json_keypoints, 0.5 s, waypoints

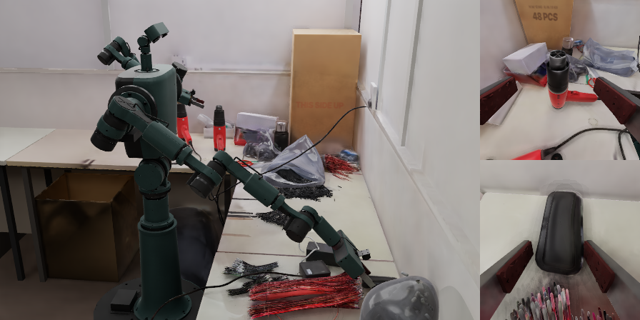R 774 -439 19, 67 2 -74, 6 -100 2, 53. L 62 719 258, 90 15 -41, 17 -99 0, 85. Camera 519 -1713 847, -10 93 -34, 99 10 0
{"right": {"points": [693.0, -442.1, 107.6, 771.6, -402.7, 18.1, 775.7, -475.6, 19.4]}, "left": {"points": [-45.4, 700.8, 307.5, 71.2, 667.6, 257.7, 53.4, 771.2, 258.0]}}

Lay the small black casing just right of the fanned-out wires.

{"right": {"points": [693.3, -445.2, 108.1, 773.0, -429.2, 18.8, 774.5, -455.9, 19.4]}, "left": {"points": [-45.4, 700.9, 307.5, 71.2, 667.4, 257.7, 53.3, 771.6, 257.9]}}
